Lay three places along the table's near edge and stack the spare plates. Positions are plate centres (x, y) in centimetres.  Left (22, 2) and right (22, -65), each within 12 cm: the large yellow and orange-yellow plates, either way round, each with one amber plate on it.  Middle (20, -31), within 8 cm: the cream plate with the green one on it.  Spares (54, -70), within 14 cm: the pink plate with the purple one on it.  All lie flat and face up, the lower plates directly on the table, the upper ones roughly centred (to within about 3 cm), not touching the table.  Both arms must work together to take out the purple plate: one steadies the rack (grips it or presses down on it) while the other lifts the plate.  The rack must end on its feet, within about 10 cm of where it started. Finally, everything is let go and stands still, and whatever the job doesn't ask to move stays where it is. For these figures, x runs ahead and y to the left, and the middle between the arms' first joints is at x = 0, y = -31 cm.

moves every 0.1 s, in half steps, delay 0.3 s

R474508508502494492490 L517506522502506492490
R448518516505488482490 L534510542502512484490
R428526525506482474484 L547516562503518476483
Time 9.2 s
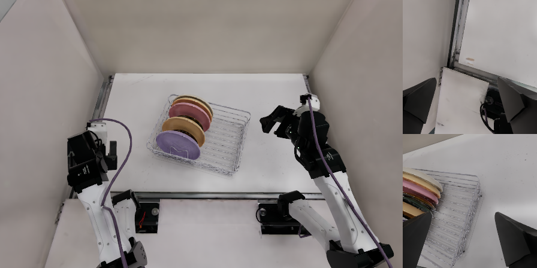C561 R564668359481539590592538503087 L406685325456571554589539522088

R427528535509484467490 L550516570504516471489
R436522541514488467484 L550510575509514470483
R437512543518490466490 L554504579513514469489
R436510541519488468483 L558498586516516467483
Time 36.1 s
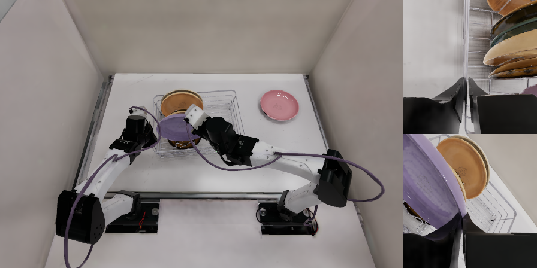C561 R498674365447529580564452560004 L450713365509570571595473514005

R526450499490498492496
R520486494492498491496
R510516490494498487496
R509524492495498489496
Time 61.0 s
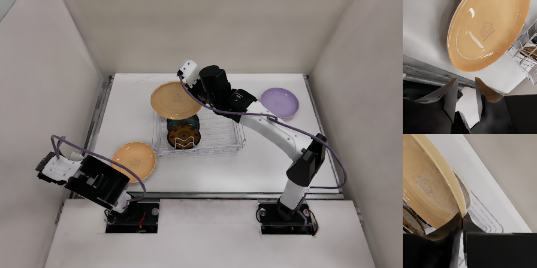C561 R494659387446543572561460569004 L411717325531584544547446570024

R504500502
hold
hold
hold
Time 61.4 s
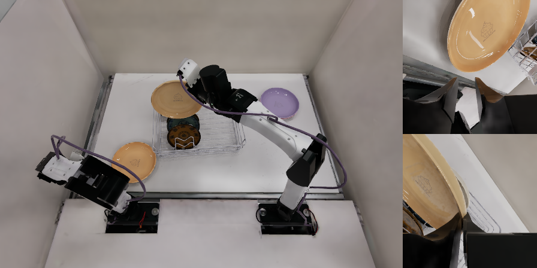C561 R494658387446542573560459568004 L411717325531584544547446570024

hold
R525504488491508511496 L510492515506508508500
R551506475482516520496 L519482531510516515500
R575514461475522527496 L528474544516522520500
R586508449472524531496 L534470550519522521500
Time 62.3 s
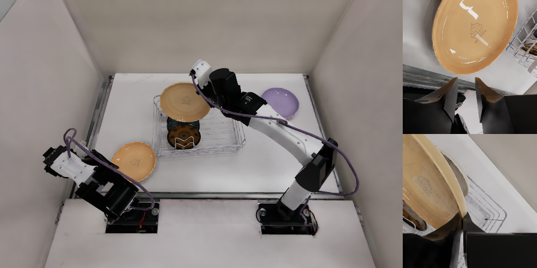C561 R505661384452545575571470564004 L414713330526585546561449560025

R569544441467520530496 L530474559522520519500
R568546440467520530496 L528474559521518520500
R568548440468518531496 L524476556520518523500
R567548438468518531496 L519478557520516523500
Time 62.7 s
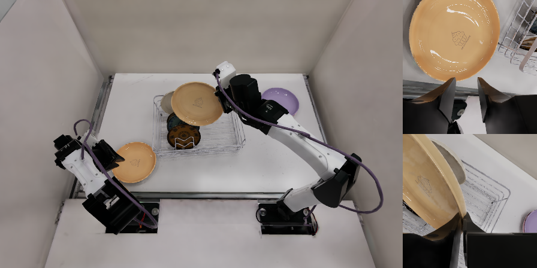C561 R518662378456546577583487555004 L420709337523583551574451546031

R565548439468518531496 L516476559521516527505
R561550440468516531496 L513474561522516529505
R559554441468516531496 L512474564522518529506
R561558440468516531496 L509470567525516529500
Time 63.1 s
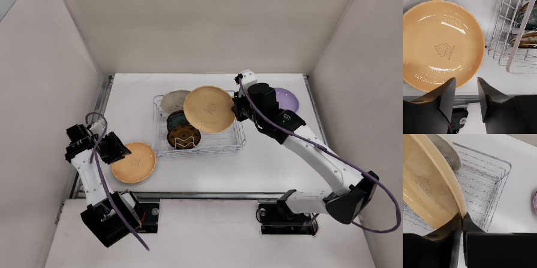C561 R531667371459549577589504545004 L426705344523580556583454531032

R558558439466514532496 L508466569527516530500
R555558439466514532496 L509464571529516531500
R552560438466512532496 L512464571529518531500
R549564438466512532496 L512462574530518530500
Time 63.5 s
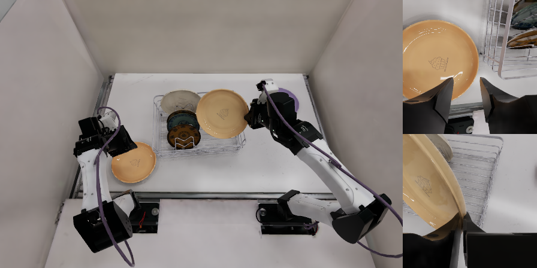C561 R543671365462552577593521532004 L431703350521578559591462517038

R548566436465510534496 L513464576530518530506
R546568435465510534496 L513466576530518530506
R541568436465508534496 L514466578531520532506
R538570435464506536496 L515464579531520532500
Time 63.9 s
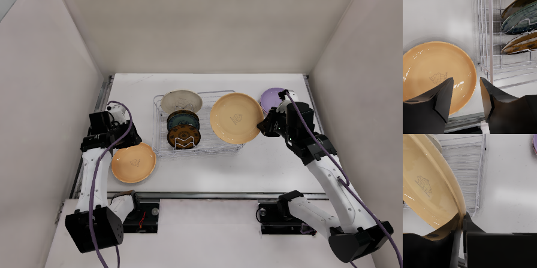C561 R555676359465554577592536517004 L435700357520574565596472502039

R536572435464504536496 L516462581532520534500
R533572434464502536496 L518460580532522534500
R527572433466500535496 L519460579534522532500
R522572432469496536496 L519460579534522532500
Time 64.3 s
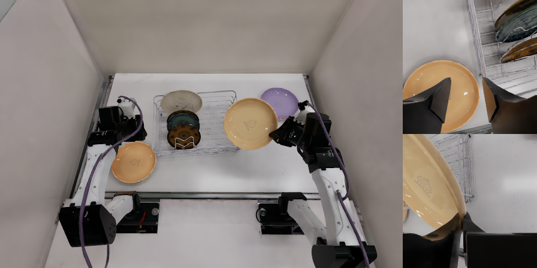C561 R568683353469558576588548499004 L439698364519570569598484489045

R520574433471496536496 L521460580536522531500
R516574434473496538496 L523460581535522530500
R511574437473496538496 L523458581535522530500
R508574441474496540496 L525458580535524530500
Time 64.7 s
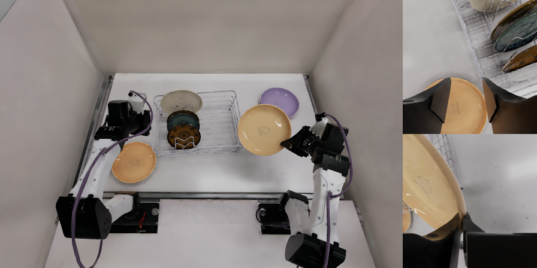C561 R580690347473563573581556482004 L443696371520566573597498475045

R505574443475496538496 L527458579536524531500
R503572445480500538496 L528460577537524530500
R501570448481502537496 L530460576536524529500
R499570452483504536496 L530460576536524529500
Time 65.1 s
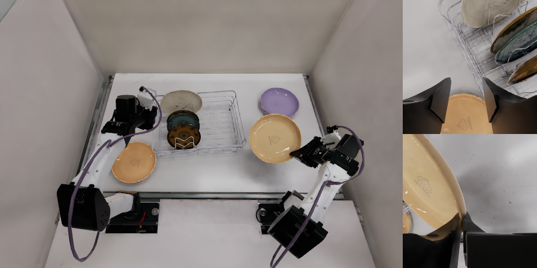C561 R591700341475570567574559467004 L447694379521561576592513464045

R496570459485506535496 L528460577536524529500
R496574459484508533496 L530462576536526529500
R484554470487506528496 L523464562531518520500
R483552475487506523496 L522466558530518519500
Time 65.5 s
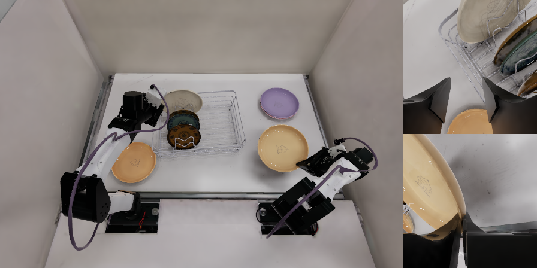C561 R599711335473575560565560454004 L452693386524556579585528454045

R481548479487508521496 L523466552528516517500
R481554479487510523496 L526468553528518517500
R473542482488508525496 L523472545525514512500
R468536485490508524496 L520474540524512510500
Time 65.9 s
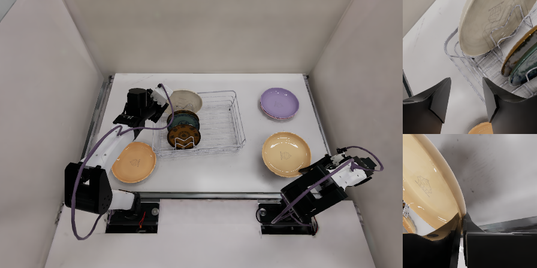C561 R604718331473577557560560447004 L453693391526553581577539450045

R463532489490508524496 L520472537522512507500
R461532488490510524496 L521476534520512508500
R458532488489510527496 L521482531516512506500
R456528489491508526496 L523482530516510506500
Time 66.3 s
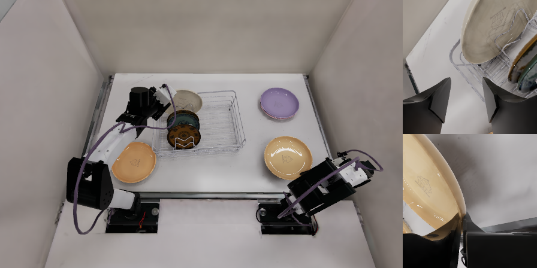C561 R607725330475581554558557442004 L455692396528549582570548448045

R456526489491508526496 L523480530517510503500
R453526488492508527496 L523478530518510505500
R453524488492508527496 L520478530517510503500
R452518489494506526496 L520478525516508502500
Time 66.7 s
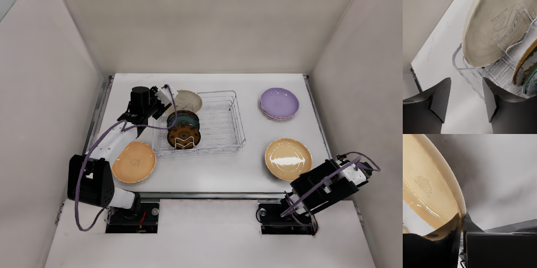C561 R608729329477582552555555437004 L455693397528548583567552447045

R449512489495504525496 L520478523514508500500
R449508489495502525496 L519478521512506499500
R447506490496502527496 L518480519512506499500
R446506491496502527496 L518482519512506499500
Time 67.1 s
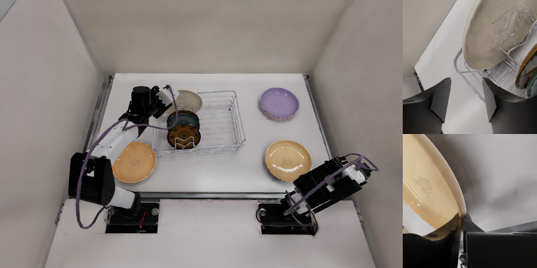C561 R609731329478583550553554434004 L456693399529547583564554446045

R444506489496502527496 L516482516511504498500
R450504490498500526496 L511484512509502499500
R461498495499500520496 L506486508
R474494501503500515496 L501492504
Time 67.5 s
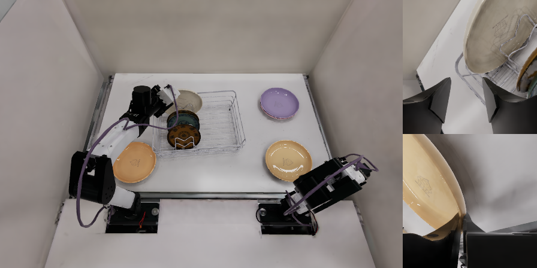C561 R609732329478584550552553433004 L457692400531545584563556447045

R483492504506500508496
R491494504505500504496 L496504498
R497496502 L498506497
L498506497
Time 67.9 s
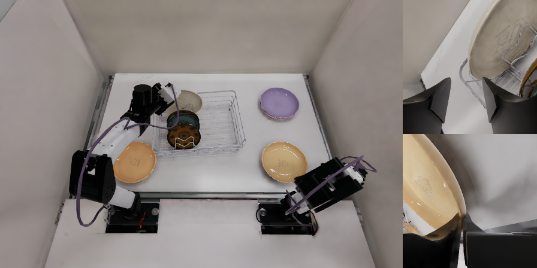C561 R604733327471583548547556432004 L458689402532542585563558448045

L498506497
R503500501 L498506497
L498506497
L498506497
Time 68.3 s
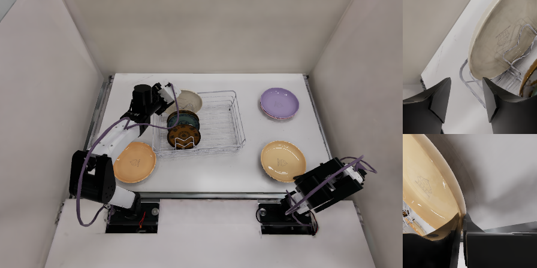C561 R603732328469581550545558433004 L458689402532541585563558448045

R504500499 L498506497
L498506497
L498506497
L498506497
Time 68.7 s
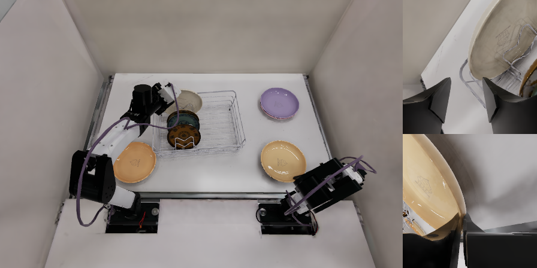C561 R603732328469581550545558433004 L458689402532541585563558448045

R504510499497498499496 L502512511
R506518501 L508518523
R506516501497498499514 L513524537
R504514502497498499507 L517518546
R501508502496498498516 L519500553511498498500
R501506502496500498507 L520490554512496497500
R508488490496500498509 L515482543514496495483
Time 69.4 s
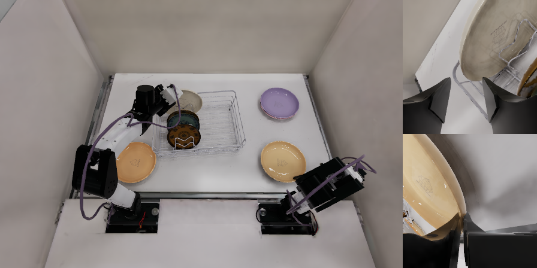C561 R603733328469581550545559433010 L459695404531546583562556445045

R515472480 L510476529512496497483
R519448475 L502474518511498495460
R524428479 L502472513511498495471
R519414485498496494500 L503476512508498494483
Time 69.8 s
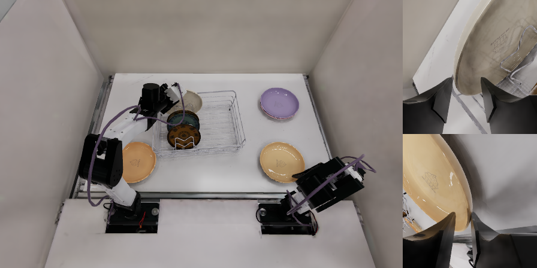C561 R602733328468581549545559433022 L462699409531547583562557445035

R508412487496494498500 L502492503
R498438487496496501500 L502490503
R497464488494496502500 L502492503
R497486488494498502500 L503486491514502500497
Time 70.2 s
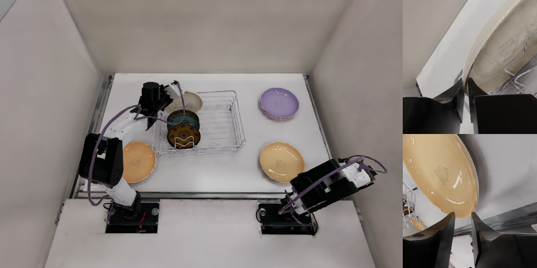C561 R605725327470581551545559433023 L462697410530543585563558448004

R503494491494498499500 L504480478524502500497
R507494493495498496500 L506464469534500501497
R511496495497498495500 L507448464538500503497
R511496495497498495500 L506424474536502503497
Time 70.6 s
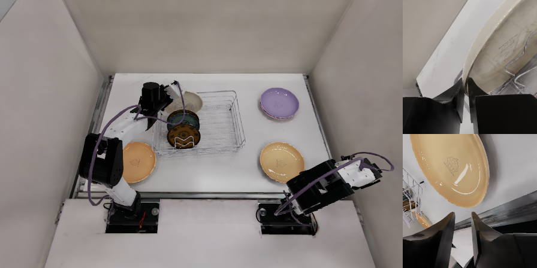C561 R604718326469581550545559433023 L462697410530543585563558449004

R511498495497498495500 L502402482533502502497
R508502494 L501378494529502500497
R504504495 L497366499525500498497
R502504496 L497362507518500498497
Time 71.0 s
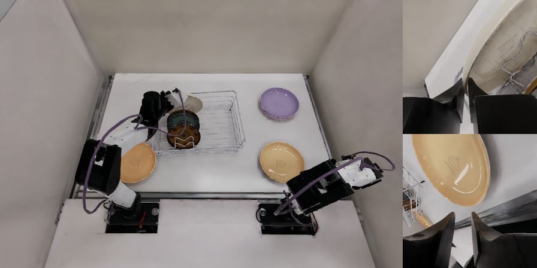C561 R604717326469581550545559433023 L463695406529533590562565456004

R501504497 L497362509511498498497
L494376506504498499497
L494398502497498499497
L491420497
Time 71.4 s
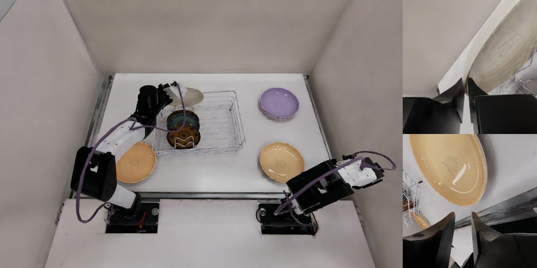C561 R605717325469582549547558433023 L463680407530525592562568461004

L493450493
L494464494494500499497
L493470497494500499497
L494460499
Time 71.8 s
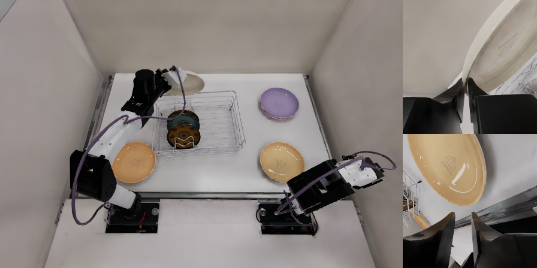C561 R605717325469582548547557433023 L464665409530524592562568462004

L495456503499500498497
L496466505
L494472506
L494476506498500497497
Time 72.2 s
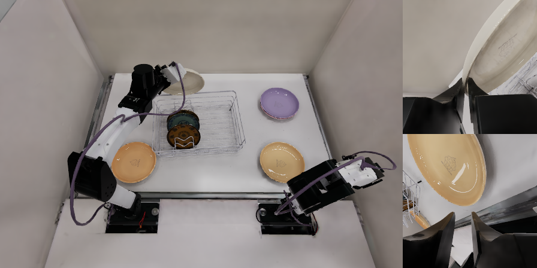C561 R605717325469582548547557433023 L464662408530527591561568459004

L493474504
L493474504
L493478504
L493484504
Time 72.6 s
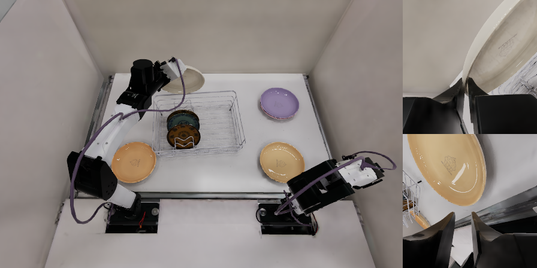C561 R605717325469582548547557433023 L464659408530529591561567458004

L493484504
L493482504
L492480506
L493482504
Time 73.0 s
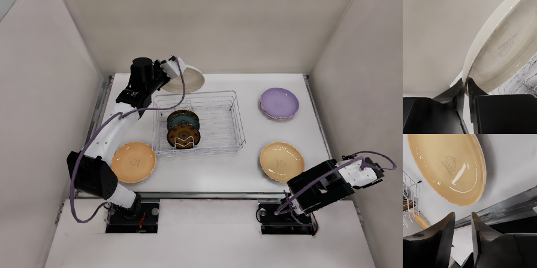C561 R605717325469582548547557433023 L464658408531530590561567457004

L493486504
L497494502
L501494502
L501494502
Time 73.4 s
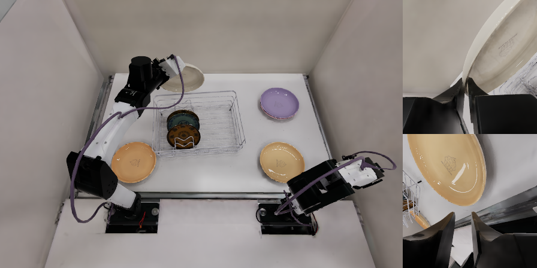C561 R605717325469582548547557433023 L463656409531529591562566458004

L501494502
hold
hold
hold
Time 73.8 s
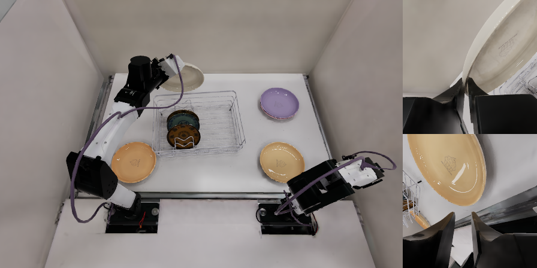C561 R605717325469582548547557433023 L463656409531529591562566458004

L510504476492496488497
L521512449484492477497
L530520427477488470497
L534524404472484466497
L531532392468484466497
L522542393466480468497
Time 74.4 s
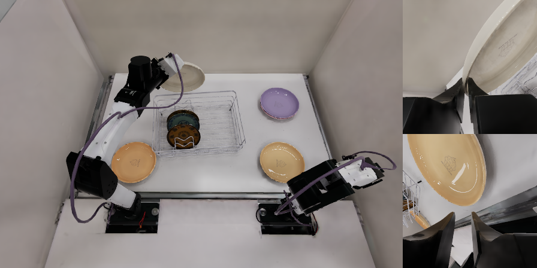C561 R605717325469582548547557433023 L464656408531529591567561458004

L515556398463478470497
L515566401459478472497
L516570399458480473497
L514570399458480473497
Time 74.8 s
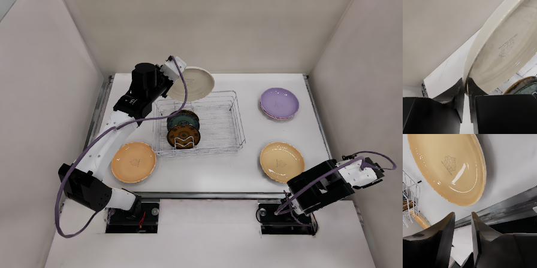C561 R605717325469582548547557433023 L471656396533532589577546455004

L511570398460480474497
L509570400462480475497
L509572402463480477497
L508572405462480480497
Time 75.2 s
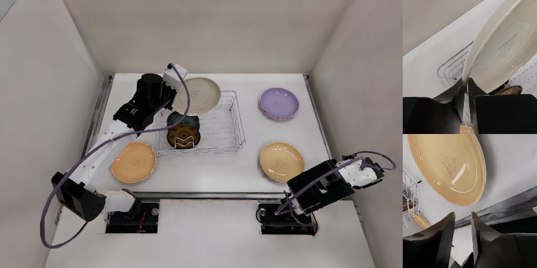C561 R605717325469582548547557433023 L476662382534541585586523455004

R473490511507490496500 L508574405462480480497
R450482522513478491500 L507576406463482481497
R428474532520470487500 L504576406464482483497
R413470535523466487500 L502576407464482483497
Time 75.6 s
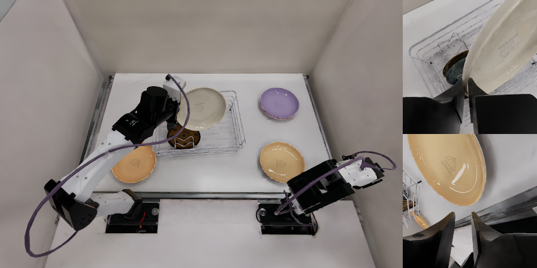C561 R605717325469582548547557433023 L480668370536549580590504457004

R413472535523468492506 L503574408465482485497
R414474537522468493506 L503576411467482486497
R415476536520470494506 L501578412467482486497
R418474539522472493500 L499578413468482488497
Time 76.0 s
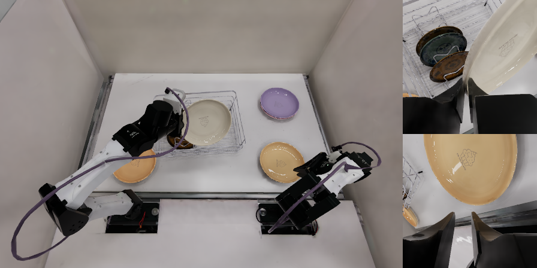C561 R595713329468581550562558447024 L484675357539555574592486462004

R420474539522474493500 L497580417468482488497
R424474542520474491500 L498578419469484490497
R430476543521476488500 L498580422469482490497
R435478547522478485500 L498580422470482491497
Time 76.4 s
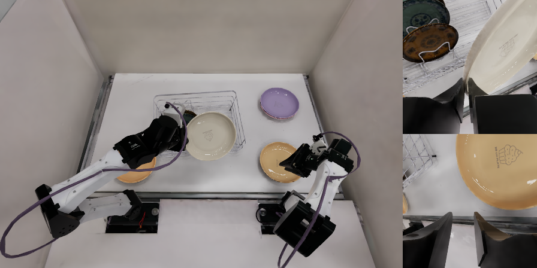C561 R581708334461577551575559468030 L488683345543561567590471469004

R440476550524480482505 L497582425470482491497
R440474555525482480505 L497584427470482491497
R442470561527482479505 L496586433470480491497
R441462566533482480500 L500584435472478490497
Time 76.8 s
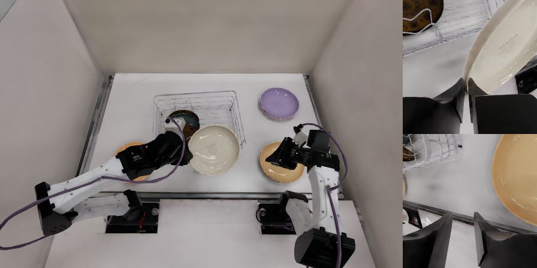C561 R567705337452574548581558491031 L492691333547566559588458477004

R438456573535482481500 L504584442471476489497
R435452575540480480500 L506582448469474487497
R432450575541478482500 L505586458465470485497
R430448574542476484500 L506590462463468484497
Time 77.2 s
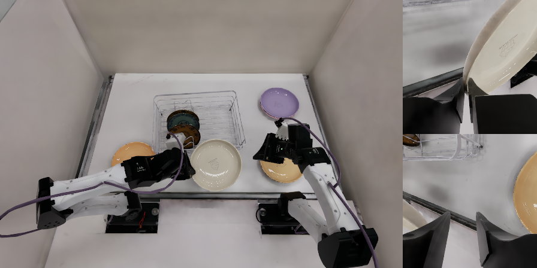C561 R556704340449574544584553507036 L494700323549571551586451487004

R428450575545476484500 L506592469461468485497
R424454573546472486500 L508592473458468485497
R421458573546472486500 L505588482457468486497
R420456574547470487500 L503584491457468486497
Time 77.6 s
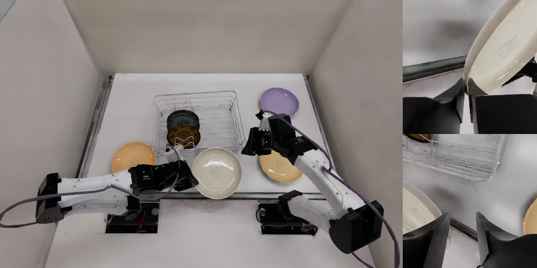C561 R543701346448575541585544528036 L497712315550575544581442509004

R418458575547470487500 L498580501458466488497
R415460574548468489500 L496578508459464489497
R414464573548468489500 L492556503471476493497
R413468571549468491500 L491536497482486495497
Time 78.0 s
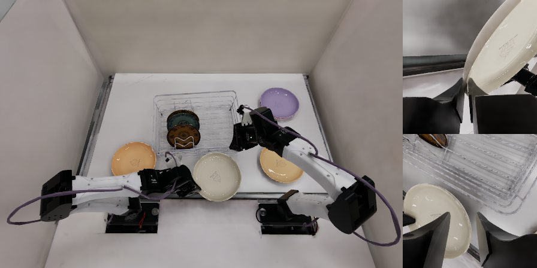C561 R531700351446574540581534548036 L499724313550580535573440533004

R413472571549466494500 L490520492492494498497
R414476573549466494500 L486518493
R438470561542476498500 L477526491498500508497
R440472558540478499500 L473528492498500511497
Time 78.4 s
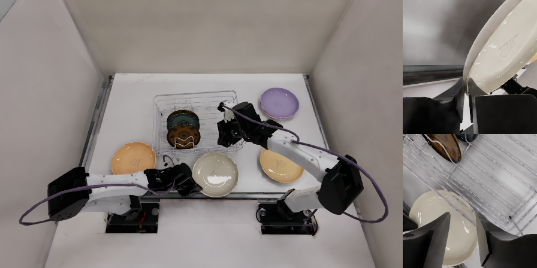C561 R518701358443573538572521566036 L500730315551581530564442550004

R444472553539480500500 L476526492500500510497
R440472555539480500500 L482518495500500507497
R452474547533486502500 L488510496
R460474544531488503500 L492504498
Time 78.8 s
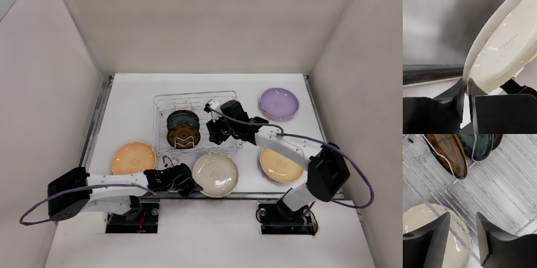C561 R510704363440571537562511578036 L500731314551581529563442552004

R463470542529490504500 L496500501
R460470541529490504500 L496502501
R463472537527490504500 L497502499
R466472535525492505500 L498502501
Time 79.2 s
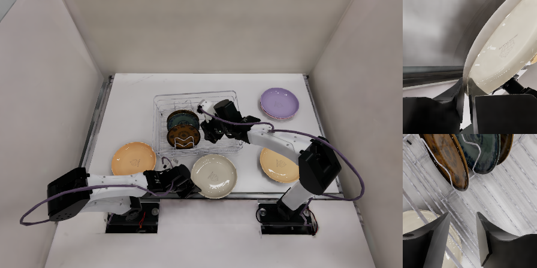C561 R505706366439570537555504584036 L498732314550582529564443552004

R468470534525492505500
R466470535523492506500
R465470534523492506500
R469466529521494505500
